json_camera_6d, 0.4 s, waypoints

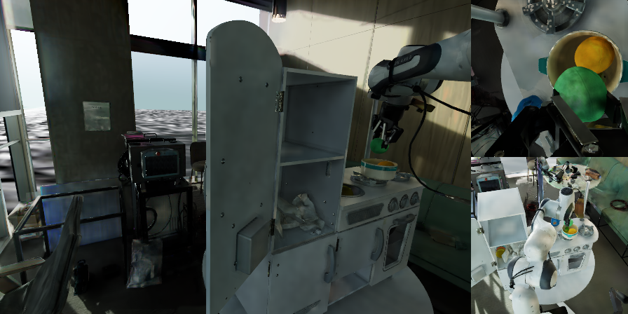R 558 -52 886, 1 83 55, 7 55 -83, 53. Camera 743, 3 -97 -22
{"arm": {"position": [0.558, -0.052, 0.886], "rotation": [0.997, -0.050, 0.056, 0.074, 0.552, -0.831], "gripper": 0.053}}

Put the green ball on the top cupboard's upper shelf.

{"arm": {"position": [0.518, -0.056, 0.759], "rotation": [0.934, 0.251, -0.253, -0.357, 0.631, -0.689], "gripper": 0.013}}
